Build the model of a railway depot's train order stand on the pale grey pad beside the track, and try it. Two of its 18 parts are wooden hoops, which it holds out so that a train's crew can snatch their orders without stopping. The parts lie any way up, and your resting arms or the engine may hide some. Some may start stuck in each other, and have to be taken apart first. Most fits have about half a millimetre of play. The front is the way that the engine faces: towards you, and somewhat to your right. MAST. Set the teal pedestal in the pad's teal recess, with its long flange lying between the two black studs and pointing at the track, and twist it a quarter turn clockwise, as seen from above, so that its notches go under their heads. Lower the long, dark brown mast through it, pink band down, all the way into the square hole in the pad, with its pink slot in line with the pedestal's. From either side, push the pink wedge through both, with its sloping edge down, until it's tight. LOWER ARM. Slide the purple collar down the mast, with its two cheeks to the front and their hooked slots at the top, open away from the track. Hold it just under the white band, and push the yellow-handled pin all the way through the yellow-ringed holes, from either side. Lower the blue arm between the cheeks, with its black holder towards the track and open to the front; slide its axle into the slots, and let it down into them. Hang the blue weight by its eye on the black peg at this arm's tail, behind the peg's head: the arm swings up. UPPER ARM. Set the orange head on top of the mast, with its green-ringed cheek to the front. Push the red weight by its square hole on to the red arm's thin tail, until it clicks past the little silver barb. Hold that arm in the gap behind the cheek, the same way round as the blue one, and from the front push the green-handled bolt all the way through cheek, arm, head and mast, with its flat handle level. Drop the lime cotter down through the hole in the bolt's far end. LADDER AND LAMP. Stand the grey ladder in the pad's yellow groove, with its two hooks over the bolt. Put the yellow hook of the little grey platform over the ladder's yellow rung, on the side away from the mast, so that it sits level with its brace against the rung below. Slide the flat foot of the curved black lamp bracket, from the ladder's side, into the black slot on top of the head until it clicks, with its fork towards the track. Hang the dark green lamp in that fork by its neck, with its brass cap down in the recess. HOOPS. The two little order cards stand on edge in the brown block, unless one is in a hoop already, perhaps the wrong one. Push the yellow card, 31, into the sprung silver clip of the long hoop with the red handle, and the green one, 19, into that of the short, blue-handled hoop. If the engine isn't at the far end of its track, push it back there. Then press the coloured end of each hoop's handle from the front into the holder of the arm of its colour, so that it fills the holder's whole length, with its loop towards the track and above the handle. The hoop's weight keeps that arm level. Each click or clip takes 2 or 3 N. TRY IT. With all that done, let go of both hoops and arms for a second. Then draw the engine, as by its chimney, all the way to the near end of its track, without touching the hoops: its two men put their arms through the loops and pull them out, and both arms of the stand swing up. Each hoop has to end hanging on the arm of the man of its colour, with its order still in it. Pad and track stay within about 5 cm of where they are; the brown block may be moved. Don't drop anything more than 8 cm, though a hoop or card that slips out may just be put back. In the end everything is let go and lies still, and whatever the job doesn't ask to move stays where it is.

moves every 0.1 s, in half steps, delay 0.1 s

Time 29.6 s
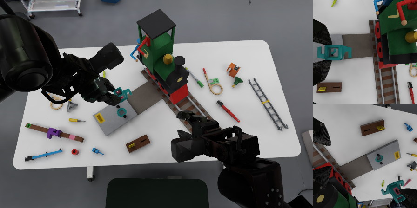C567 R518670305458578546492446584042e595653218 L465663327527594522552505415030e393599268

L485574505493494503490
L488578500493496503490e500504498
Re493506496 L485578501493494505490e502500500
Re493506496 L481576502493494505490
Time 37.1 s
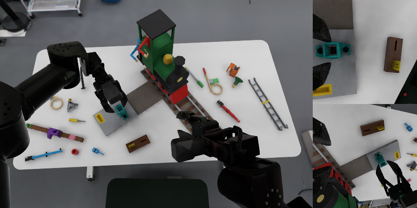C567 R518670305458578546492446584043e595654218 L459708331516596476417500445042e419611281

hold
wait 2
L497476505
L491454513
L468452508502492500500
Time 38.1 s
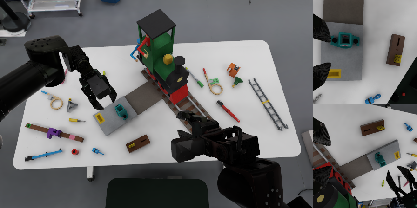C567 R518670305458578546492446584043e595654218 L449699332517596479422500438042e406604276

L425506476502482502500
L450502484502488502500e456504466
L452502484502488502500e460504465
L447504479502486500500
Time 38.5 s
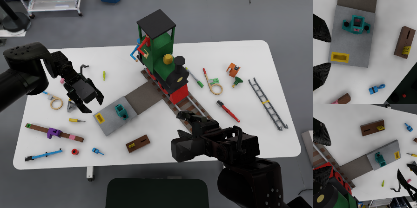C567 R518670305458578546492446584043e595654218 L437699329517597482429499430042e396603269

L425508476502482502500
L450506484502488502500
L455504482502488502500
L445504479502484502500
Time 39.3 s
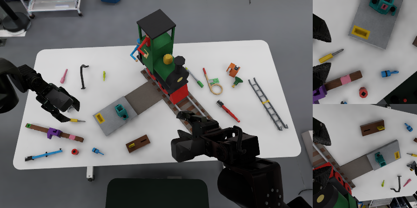C567 R518670305458578546492446584043e595654218 L414701322517598488445500416042e382601255

L425506476504482503500
L450504484502488502500e480506467
L453504482500488502500
L447506481502484502500
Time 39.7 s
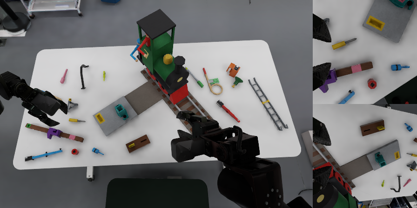C567 R518670305458578546492446584043e595654218 L403701318516598492453500411042e378601248

L425508476503480505500
L453504482502488502500
L453506482500488502500
L447506481502486502500
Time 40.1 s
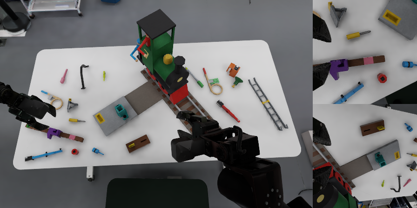C567 R518670305458578546492446584043e595654218 L392702315515599495463501407042e375600242

L441506480502484502500
L455506482500488502500
L472504488500492500500
L484512490
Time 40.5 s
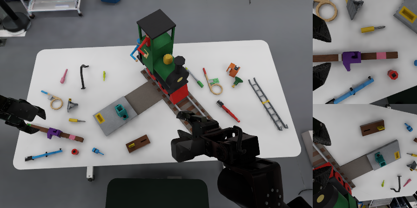C567 R518670305458578546492446584043e595654218 L382703312514599497471501404042e373600239

L491520492500496500500
L493524493
L495520493
L495516495
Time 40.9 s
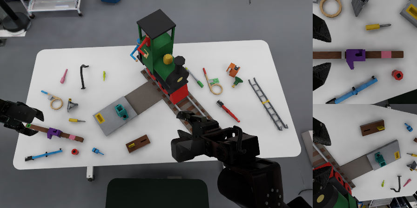C567 R518670305458578546492446584043e595654218 L380706312514599498474502403042e373600238

L497516495500498500500
L497516495
L497516493
L499510496
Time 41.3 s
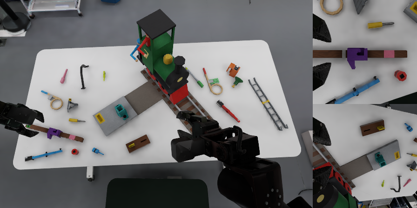C567 R518670305458578546492446584043e595654218 L378708311514599499475502403042e373601238

L503504496
L502502498
hold
L505514497498500500490
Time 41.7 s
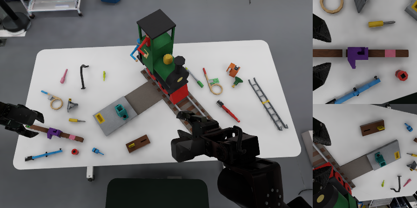C567 R518670305458578546492446584043e595654218 L378709311514599499475502403042e373602239

L507524497498500500490
L507526495498500500492
L505520495
L503514496
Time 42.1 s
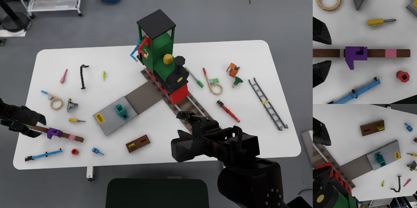C567 R518670305458578546492446584043e595654218 L379713311514599498475502403034e374603240

L502514498
L504516499
L507516497
L505516497
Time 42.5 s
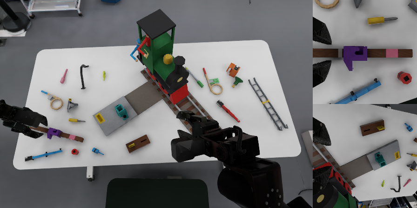C567 R518670305458578546492446584043e595654218 L379715310513599498475502403034e375604241

L502510498
L503504496
hold
hold
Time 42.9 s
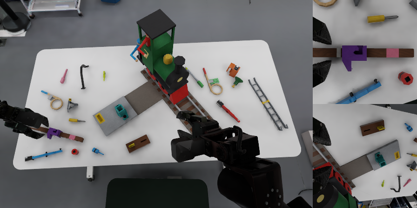C567 R518670305458578546492446584043e595654218 L379717310513599498475501403034e375604242

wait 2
L500500498500500500467
L500500498500500500467
L500500500500500500475
L500500502500500500484
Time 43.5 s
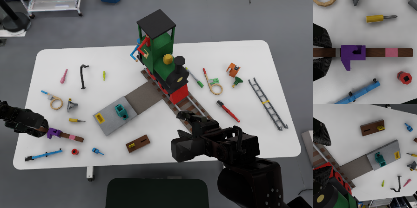C567 R518670305458578546492446584043e595654218 L380717310514599498475501403018e375604241

L500500500500500500483
L500500500500500500483
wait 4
L502474500
L502446500
L529448506506494499490
L558466506513490499490
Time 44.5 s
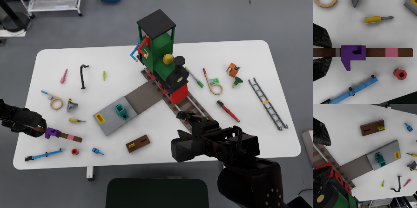C567 R518670305458578546492446584043e595654218 L381711309513599498477501403018e373602239

L568482498511494498490
L564488497511494498490
L567492500513492499490
L575494495511492498490
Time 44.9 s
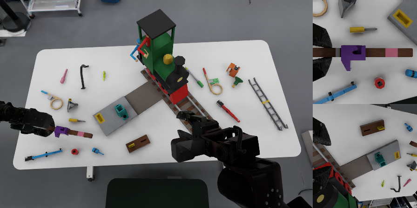C567 R518670305458578546492446584043e595654218 L393708310514599507483509402018e371600232

L575496493511490498490
L577496493511490496490
L573496493511492496490
R469508502499492504500 L569496494511492498490
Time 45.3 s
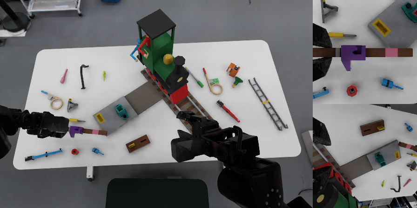C567 R518670305458578546492446584043e594654218 L407707309514598516491518402018e370599230

R440518502498484508500 L569496492509492498490
R428522504498480510500 L575498493509492496490
R453514502499488506500 L552498494507496497490
R453516501498490508500 L552498494506496499490
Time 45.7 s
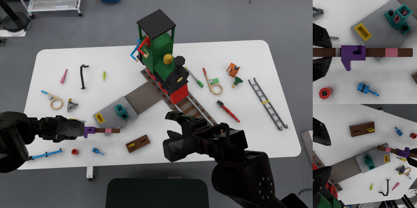C567 R508673305450576541486447583043e591656220 L420707308514596524497524403018e371601232

R439522498498486510500 L557496500510492500490
R429528496496482511500 L579496494511494496490e513528525
R453518499496488507500 L552498494507496497490e509524514
R458522497494492507500 L553500492505494497490
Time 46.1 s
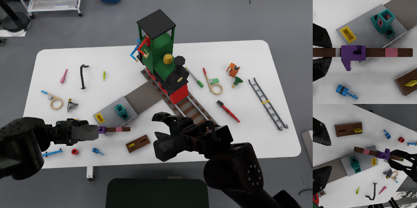C567 R497677305441573534482447583043e587657222 L431706308513594531502531405018e373604236

R444528495492490511500 L558496498509492498490
R433538490489486514500 L578494496511494496490
R456524497494492509500 L552496496507496497490
R469536504490500508500 L556498495507496497490
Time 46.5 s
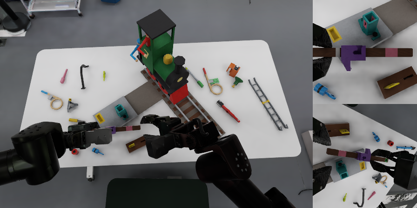C567 R486683303434570526479450584043e583659223 L441706307513592537508536407018e376610242

R468544508487502512500 L555496499508492500490
R470550506485502511500 L571496492507494495490
R476538507488502508500 L552496496507494497490
R482530510493502505500 L527500495
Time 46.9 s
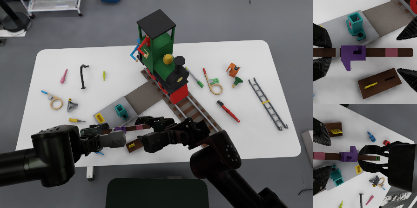C567 R480691304429568521483456588043e579660224 L451705307511590543513541410018e382616247

R483522511497502504500 L515500499
R484518507
R485514503498502502500
R487512503
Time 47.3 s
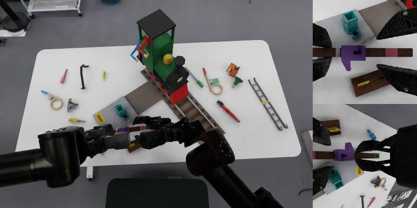C567 R477696306428567520486457589043e576661225 L454706306511590543514542410018e384619248

R489512504e501496515
R491512506498500500500e505496517
R495512505
R495510505
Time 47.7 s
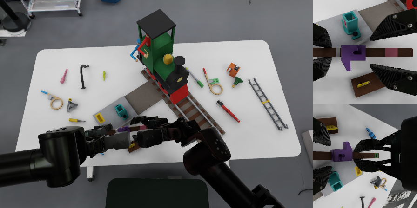C567 R475698307428567520486458590043e575661227 L454706306511589543514542410018e384619249

R496504501
Le497490504
Le497490504
hold
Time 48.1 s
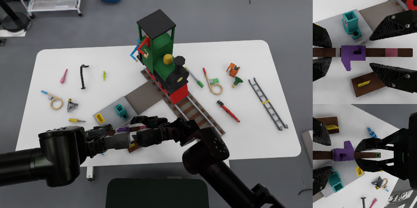C567 R475699308428567520486459590043e575661227 L454706306511590543514542410018e384619249

hold
hold
hold
hold
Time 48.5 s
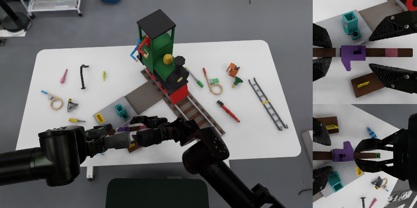C567 R475699308428567520486459590043e575661227 L454706306511589543514542410018e384619249

hold
R492508500
R485516503
R483518503500502500500
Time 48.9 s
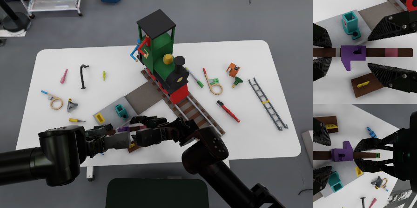C567 R474700308428567520486459590043e574661228 L454706306511589543514542410018e384619249

R487514503
R492510500
R492510500e507496514
R491510504e509494518
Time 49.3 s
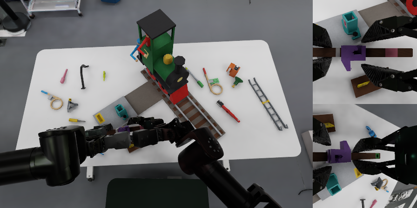C567 R471702308428566520487459590043e573661228 L454706306511589543514542410018e384619249

R493512503
R495514503
R496508501
hold
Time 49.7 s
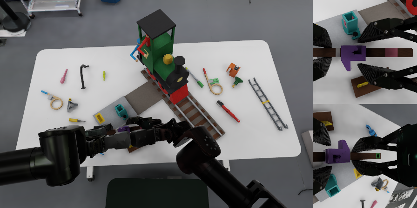C567 R469704308428567520487459590043e573661230 L454706306511589543514542410018e384619249

hold
hold
hold
R502500502500500500460
R502502502500500500460
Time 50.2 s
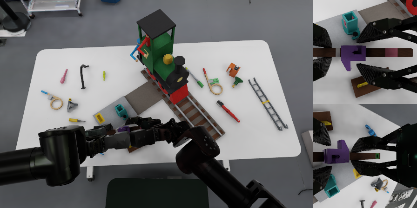C567 R469704308428567520487459590038e573661230 L454706306511589543514542410018e384619249

R502500500500500500466
R500500500500500500473
R500500500500500500473
R500500500500500500473
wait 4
R510500502
R520500502
R536500505
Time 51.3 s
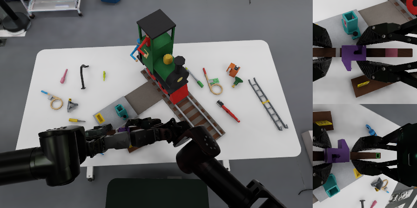C567 R470704309428566520487458590028e573661230 L454706306511589543514542410018e384619249

R545500507
R551500509
R554498507
R556498507
